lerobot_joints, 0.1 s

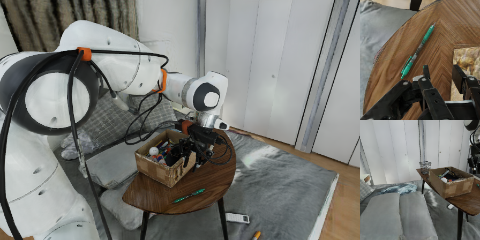R joints -22 -8 13 -124 5 97 -14, 410 -39 111, -37 12 -92, -4 99 14, 37. Camera -52 -343 590, 72 53 -45, 57 -82 -5
{"j1.pos": -21.9, "j2.pos": -8.3, "j3.pos": 13.3, "j4.pos": -124.1, "j5.pos": 5.5, "j6.pos": 97.4, "j7.pos": -14.3, "grip.pos": 41}

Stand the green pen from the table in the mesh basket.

{"j1.pos": -23.6, "j2.pos": -3.0, "j3.pos": 12.6, "j4.pos": -122.1, "j5.pos": 4.8, "j6.pos": 97.1, "j7.pos": -1.3, "grip.pos": 42}
